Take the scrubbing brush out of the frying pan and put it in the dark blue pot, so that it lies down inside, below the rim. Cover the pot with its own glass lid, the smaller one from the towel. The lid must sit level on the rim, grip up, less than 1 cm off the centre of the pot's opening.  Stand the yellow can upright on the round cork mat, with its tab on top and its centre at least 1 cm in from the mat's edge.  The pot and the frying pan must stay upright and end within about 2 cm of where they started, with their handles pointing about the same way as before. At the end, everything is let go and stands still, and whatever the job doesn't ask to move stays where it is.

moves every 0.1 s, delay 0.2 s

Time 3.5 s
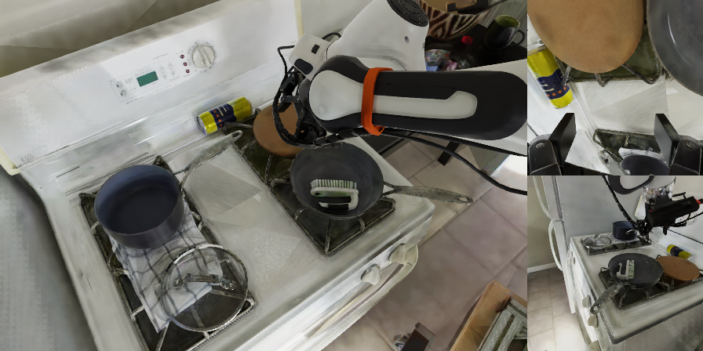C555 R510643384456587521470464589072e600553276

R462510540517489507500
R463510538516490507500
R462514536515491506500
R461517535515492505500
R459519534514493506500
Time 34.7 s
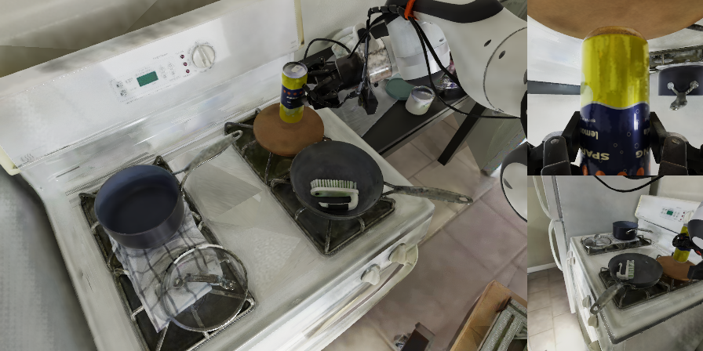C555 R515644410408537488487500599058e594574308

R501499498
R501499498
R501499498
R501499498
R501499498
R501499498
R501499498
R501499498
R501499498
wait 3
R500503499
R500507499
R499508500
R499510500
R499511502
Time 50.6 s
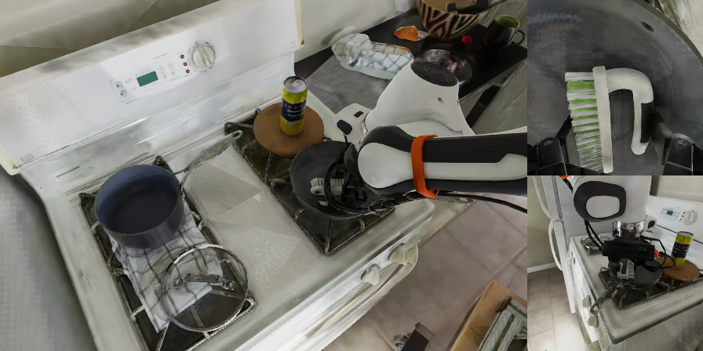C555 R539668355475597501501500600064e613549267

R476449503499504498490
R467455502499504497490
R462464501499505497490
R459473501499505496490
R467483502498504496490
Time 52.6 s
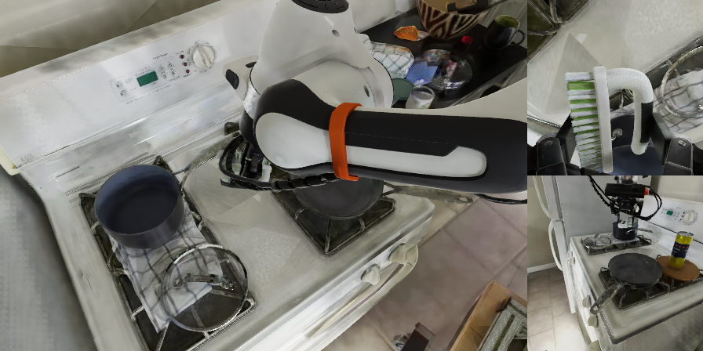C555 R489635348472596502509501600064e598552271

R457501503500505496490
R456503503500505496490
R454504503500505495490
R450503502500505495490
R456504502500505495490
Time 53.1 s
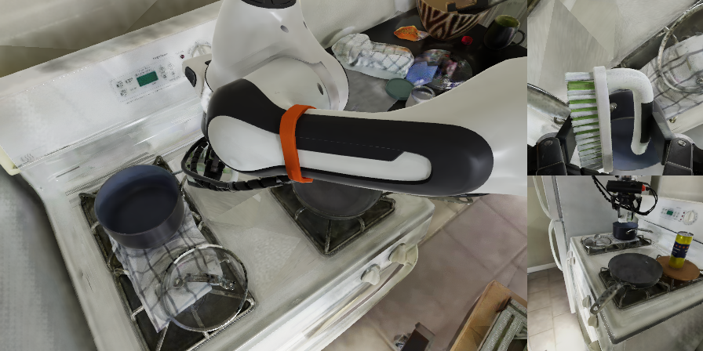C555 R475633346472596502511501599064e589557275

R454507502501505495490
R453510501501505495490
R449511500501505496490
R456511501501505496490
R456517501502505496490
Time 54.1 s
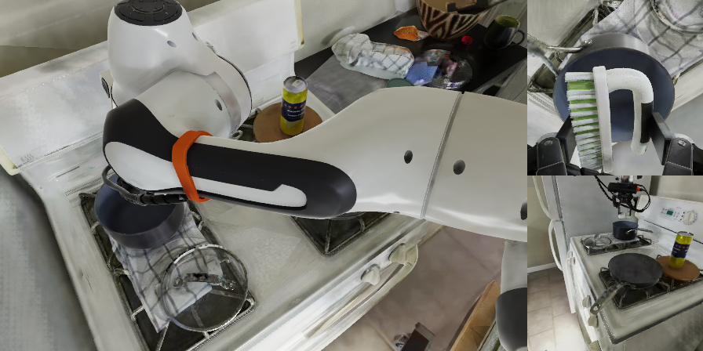C555 R445636342473596502516502599064e568573281

R480546505502504496490
R484550506502504497490
R487550507503504498490
R490542506503503498490
R494537504503503498490
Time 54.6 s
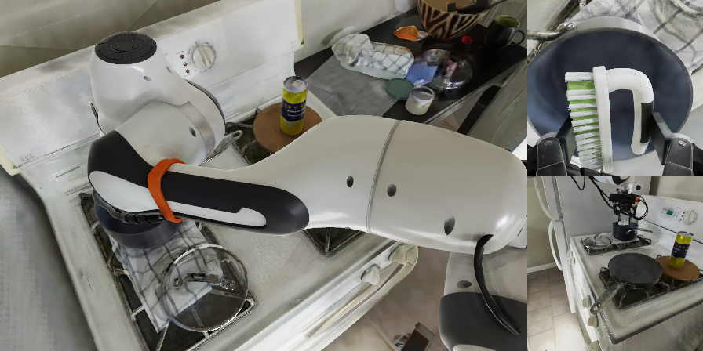C555 R438650343475597502517503598064e560582284

R497532503502503498490
R498529502502503498490
R499527502502503498490
R499525502502503498490
R499523501502502498490
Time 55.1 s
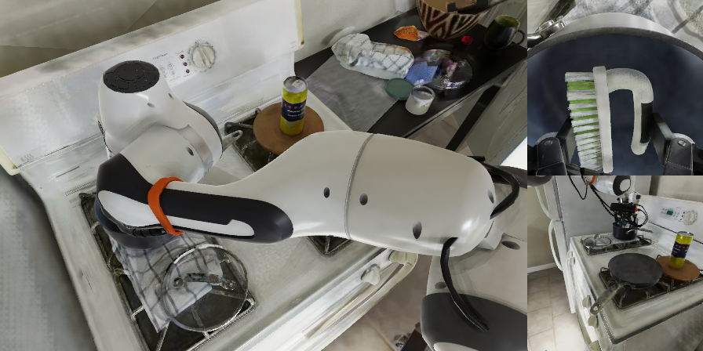C555 R437659344475597502518502598064e558585285

R499522501502502498490
R499521502502502498490
R499521502502502498490
R499521502502502498490
R500518501502502498490
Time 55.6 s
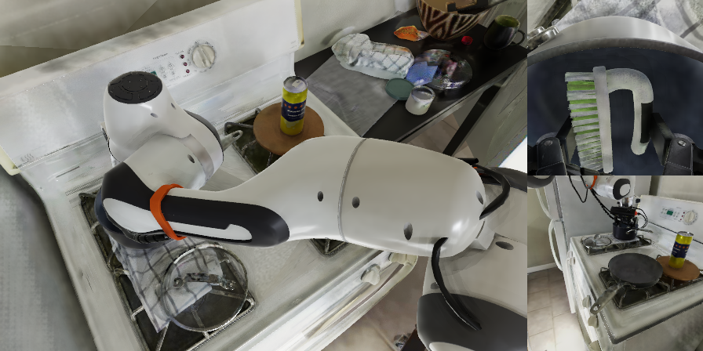C555 R437663344475597503518502598064e558586285

R500515501502502498490
R499513501502502498490
R499512501502502499490
R499512501
R500512501502502498490
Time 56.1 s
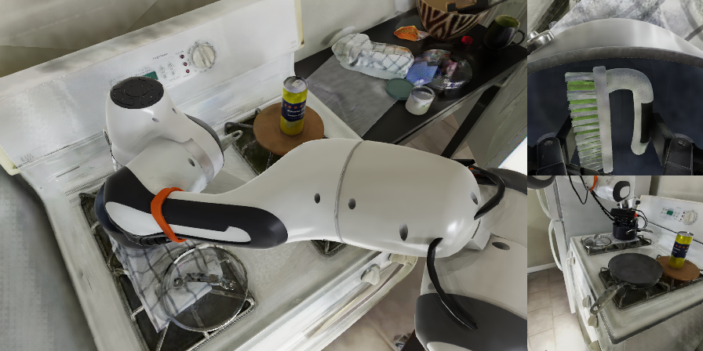C555 R437665344475597503518502598064e558587285

R500510500
R499507501
R499503501
R499500502
R499499502
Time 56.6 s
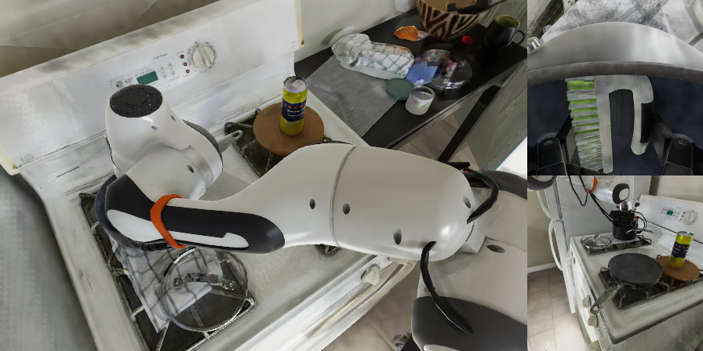C555 R437668344477597504520501598064e557588285

R500499502
R499499502
hold
hold
hold
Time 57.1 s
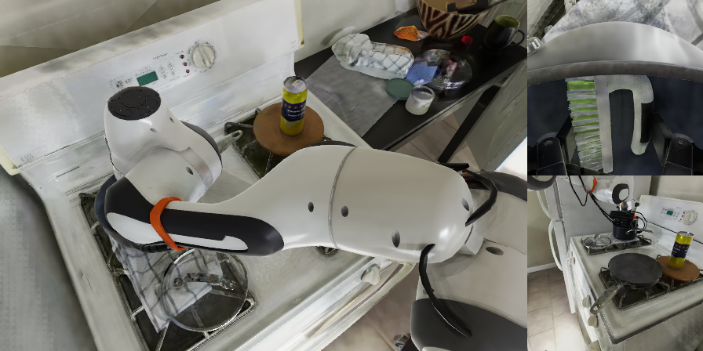C555 R437668344477597505520500598064e557588284

hold
hold
hold
hold
R502499499
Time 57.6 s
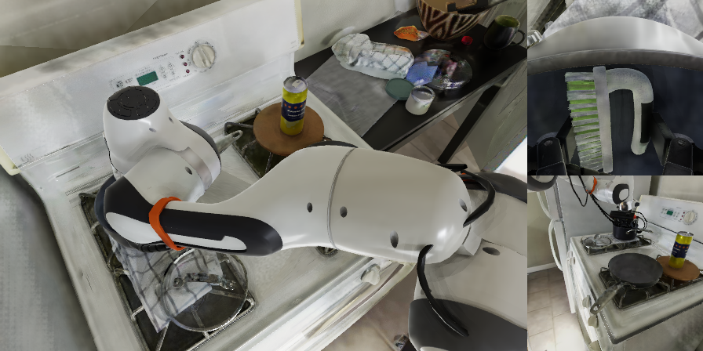C555 R436668345477597505520500598064e556588284

R502499499499500500514
R502500499499500500513
R502500499499500500513
R502500499499500500507
R502500499
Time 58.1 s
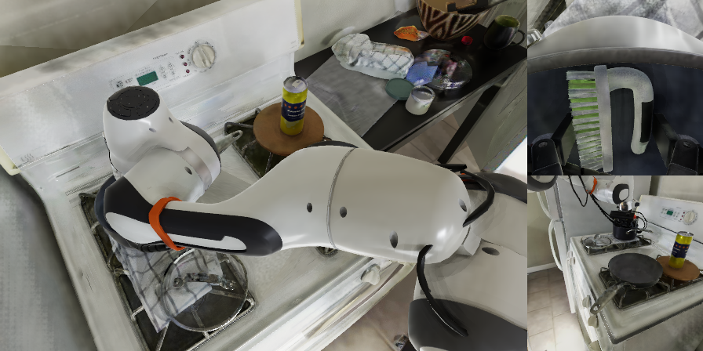C555 R436668345476597505520500598073e556588284

R501499498
R501499498
R500499498
R500499498
R500499498
R500499498
R500493498
R500488498
R501474499
R501462499
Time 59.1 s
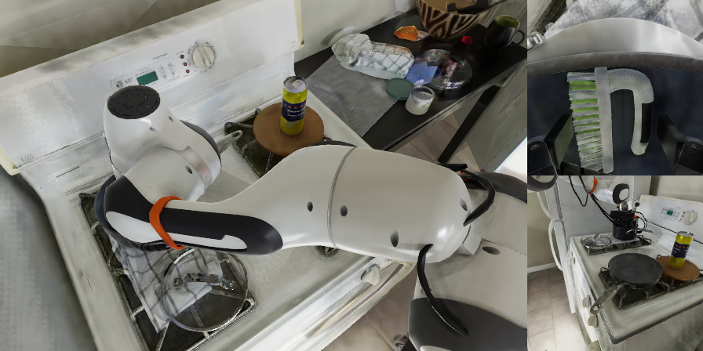C555 R437668345477597505520500598076e557588285

R502449498
R504440496
R514444487500499501474
R525450479501498501474
R533469472501497500477
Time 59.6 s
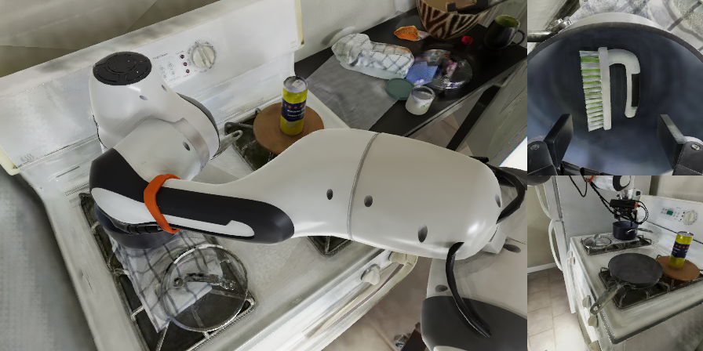C555 R437652344476597504520501598075e559584283

R538486467500496500487
R537498469501496500500
R533503475502496501500
R528506480502496501500
R523506484502496501500
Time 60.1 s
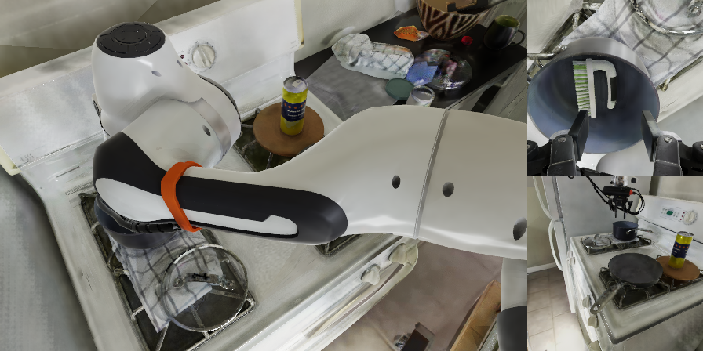C555 R446640335476597503518502598050e568571278

R519505487503496501500
R515504490503497502500
R512503492503497502500
R511502493503497502500
R510502494503497502500
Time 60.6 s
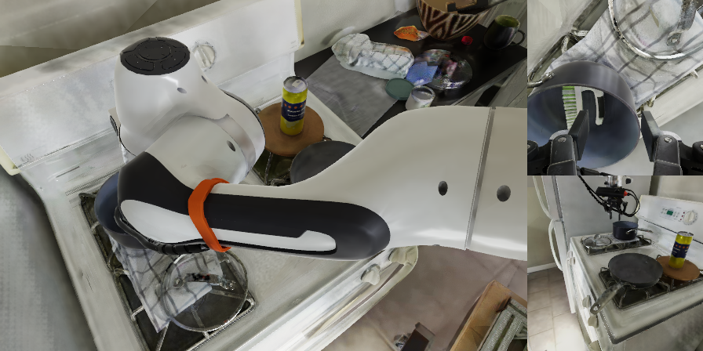C555 R452641329476597502516502599050e575564274

R509502495503497502500
R506502497503497502500
R504501499503497502500
R502501501503497502500
R501501502503497502500
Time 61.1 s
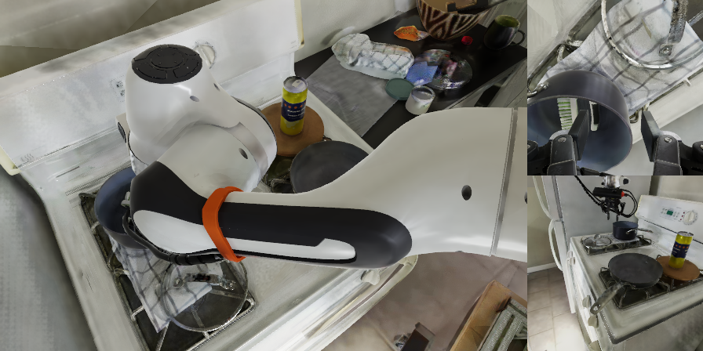C555 R455641327476597501515503599050e578562273

R500501502503498502500
R499501502503498502500
R500501502503498502500
hold
R502500502
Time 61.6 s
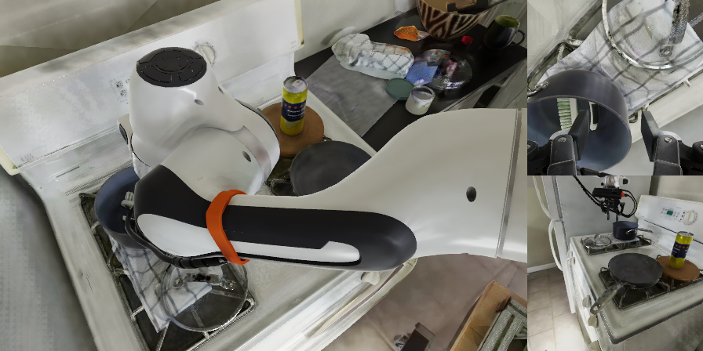C555 R455641326475597502514502599050e579561272

R502499502
R501499502
hold
hold
hold
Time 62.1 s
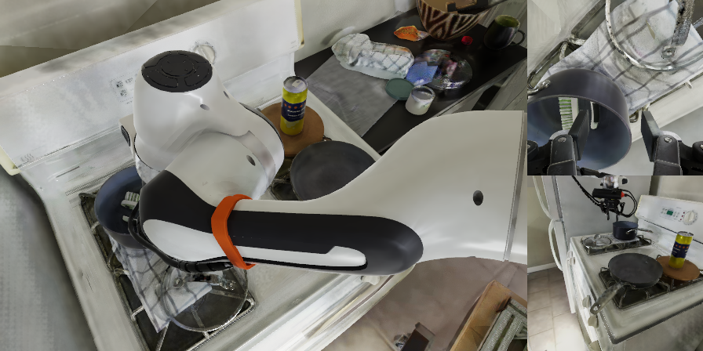C555 R456641327474596503513500599050e580560272

hold
R507503492
R515505484500499500500
R525510475500498501500
R532513468500497501500
R533513468500497501500
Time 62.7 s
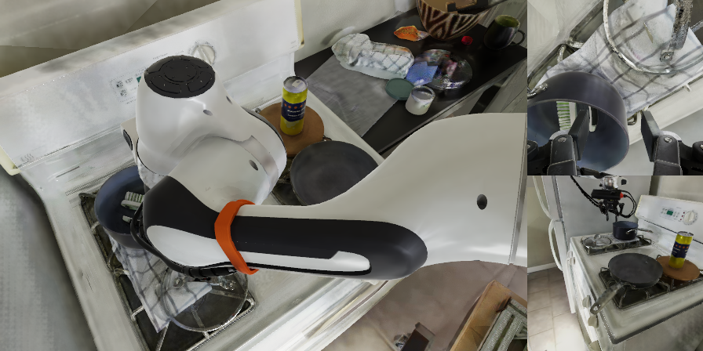C555 R457643325474596503512500599050e581559271

R535516467500496501500
R535518467500496502500
R532518469500497502500
R524521474499497502500
R516522479
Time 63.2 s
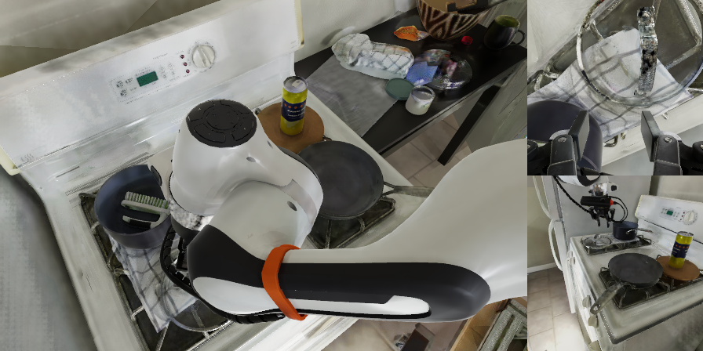C555 R467649314473596503508499600050e589554266

R509522484
R504520487
R501516489
R498510492
R496507494
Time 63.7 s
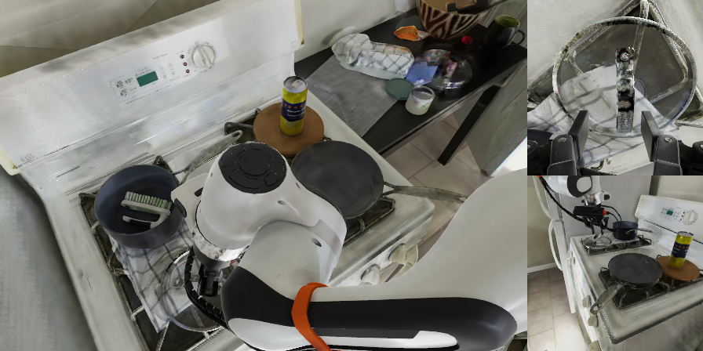C555 R474658308472596503505499600050e593553264

R494507496
R492508496
R491509496
R490510497
R490510497
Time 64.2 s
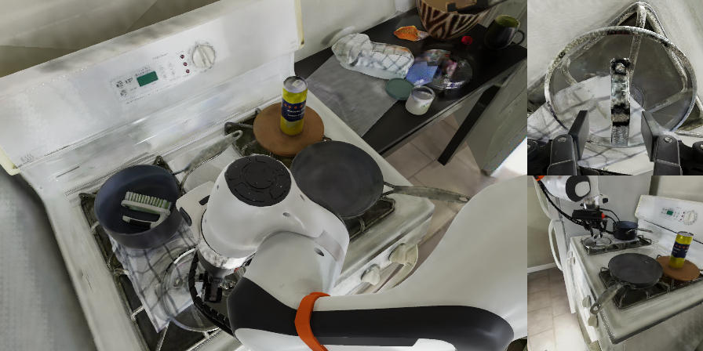C555 R475662307472596503505498600050e593553264

R490507497
R490505497
R491502497
R491501497
R491501497
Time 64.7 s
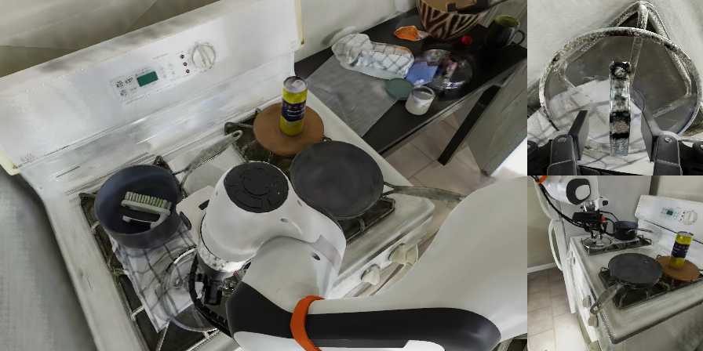C555 R474664307472596503505498600050e592553265

R491501497
R492501498
R493500500
R495500502
R497500503
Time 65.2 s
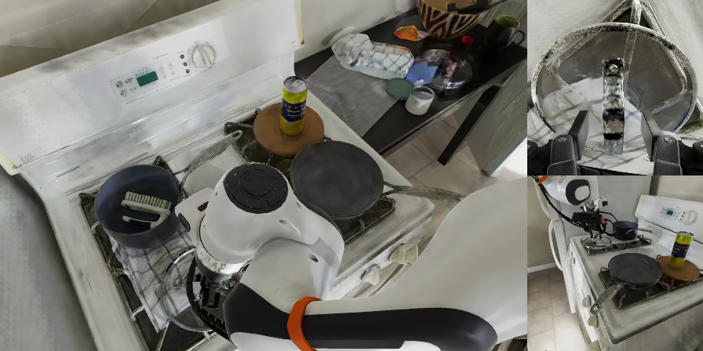C555 R473664306471596502505500600050e591553265

R499500502
hold
hold
hold
R502499499
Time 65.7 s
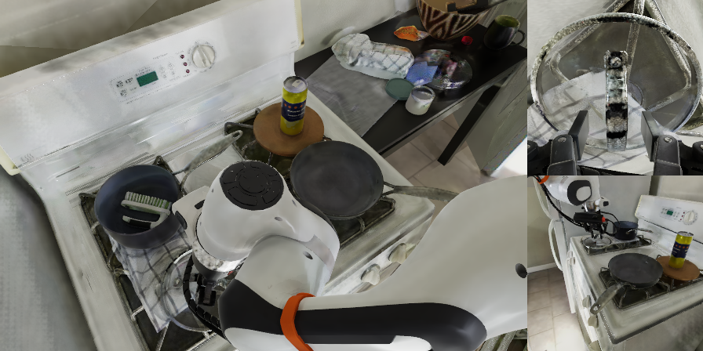C555 R472664307471596501506500600050e590554265

R502499500
R502499500
R502499500
R502499499
R502499499
R502499499
R502499499
R502499499
R502499499
hold
R501499499500499500460
R501499500500499500460
R501499500500499500460
R501500500500500500461
R501500500500500500470
R501500500500500500480
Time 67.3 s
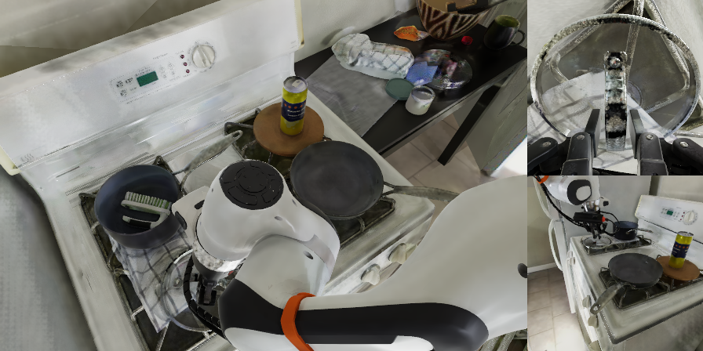C555 R472664307471596501505500600025e590554265

R501501500500500500484
R501501500500500500484
R501501500500500500484
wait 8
R500487500
R500473500
R499450501
R496429502
R487417509502501502490
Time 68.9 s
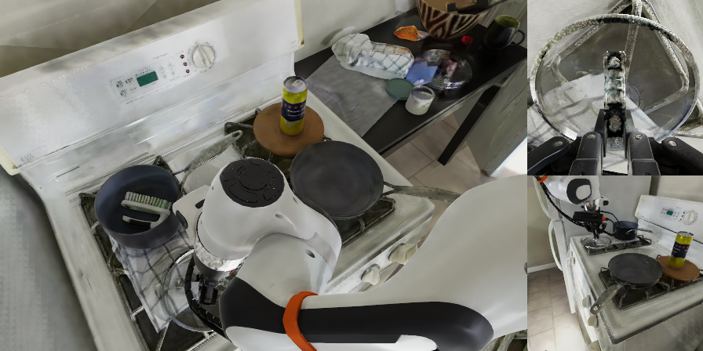C555 R473663306472596500505501600016e592553265

R481414517503502502490
R473435528503503501490
R467456536503503500490
R461474542503504499490
R465488536503503499490
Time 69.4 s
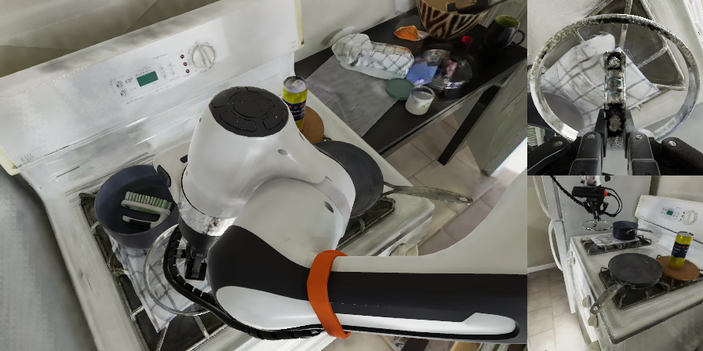C555 R470635309469595499504502600016e596552264

R461495538503502499490
R459497539503502499490
R455494543503501499490
R462494536503501499490
R461494538
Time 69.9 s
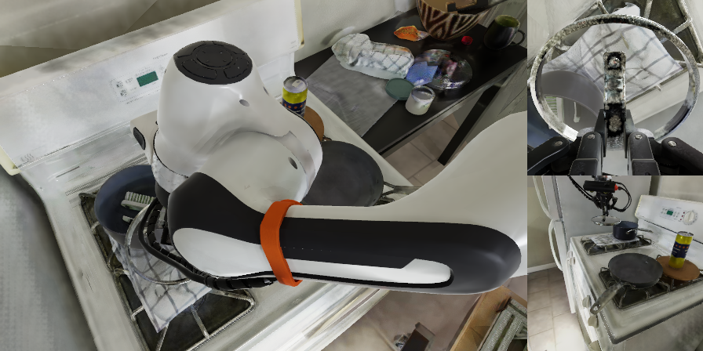C555 R462633319470595500506502600016e589555268

R459495539
R455495542
R462496535
R462501534502501500490
R464504531
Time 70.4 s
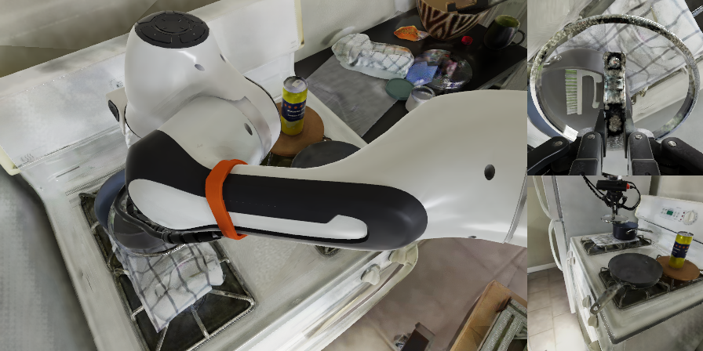C555 R452632330471596501507501600016e578562274

R465505529
R467505527
R470504523
R474502519
R478502514
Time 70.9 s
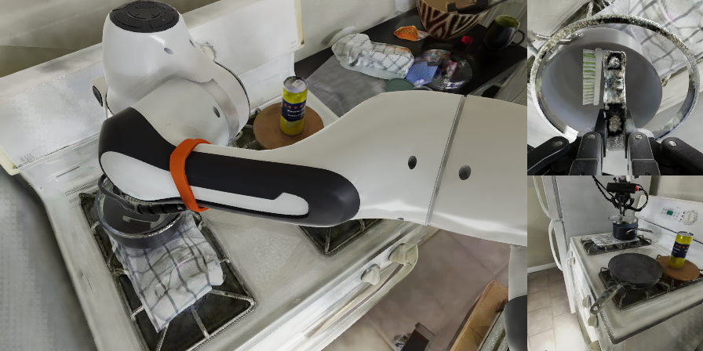C555 R444635339471596501507501600016e569571280

R482503510
R485505508
R487506506501501500490
R488507506
R489506506
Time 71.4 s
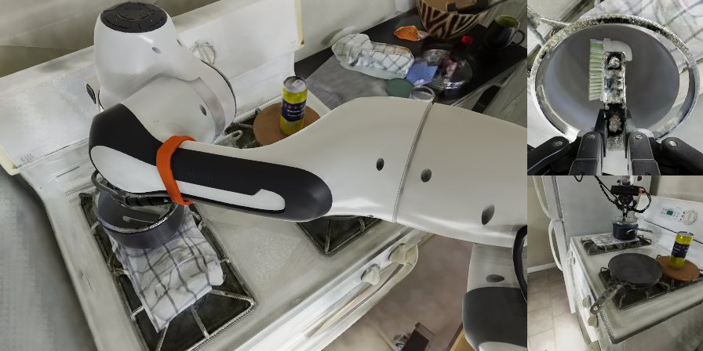C555 R440638343472596501507501600016e564577283

R490503506
R490500505
R491498505
R491497505
R492498504
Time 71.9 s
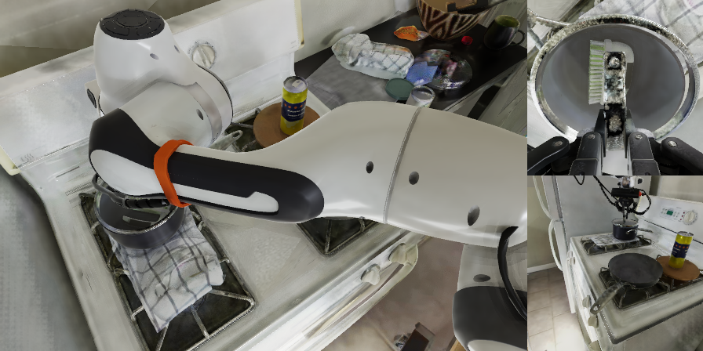C555 R440640343472596501507501600016e563579284

R493498502
R495499500
R497499499
hold
hold
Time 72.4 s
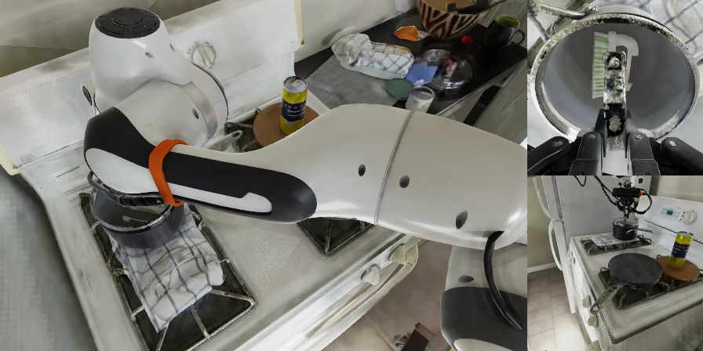C555 R438640344471596502507500600016e561581284

R502500500
R502500500
R502500500
hold
hold
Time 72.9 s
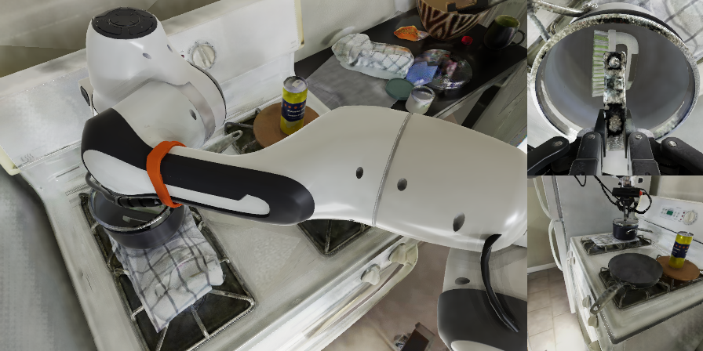C555 R437639344471596503508500600016e561581284

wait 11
R501502499
R501505499
R500508500
R499509500
R498507501
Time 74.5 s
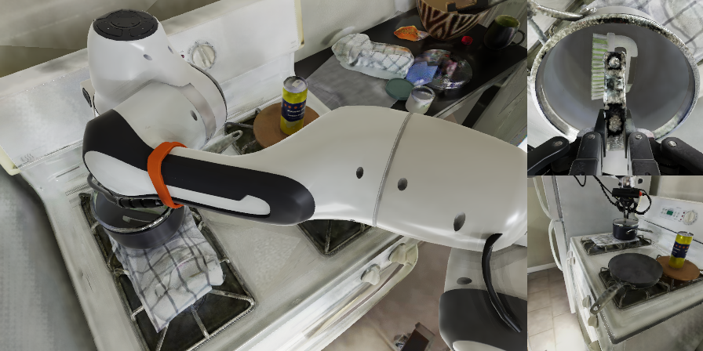C555 R438641344472596502508500600016e561581284

R497503501
R496501501
R496501502
R496501502
R496501502
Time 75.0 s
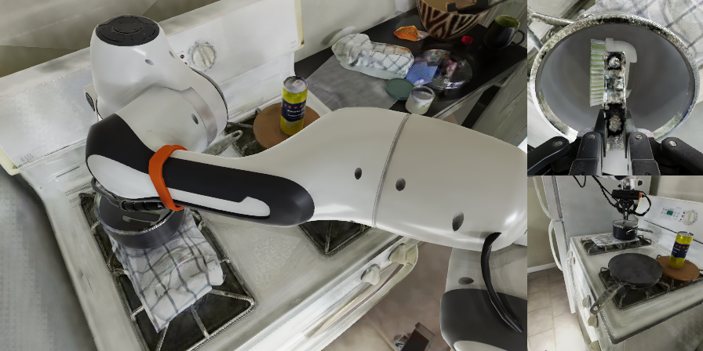C555 R439642344473596502508501600016e561581284

R496501501
R497501500
R498501500
hold
hold
